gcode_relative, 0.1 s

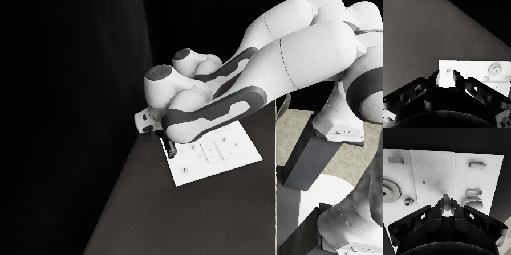R 589 -81 72, -20 -5 -98, -80 -56 19, 15. L 621 207 186, -1 0 -100, 58 -81 -1, 32. Camera 407 676 890, 18 -63 -75, -96 -27 0

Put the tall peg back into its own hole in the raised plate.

T1 G91 G1 X0.0 Y0.0 Z0.0 A0.0 B0.0 C0.0 S0.0
T2 G91 G1 X0.0 Y0.0 Z0.0 A0.0 B0.0 C0.0 S32.2
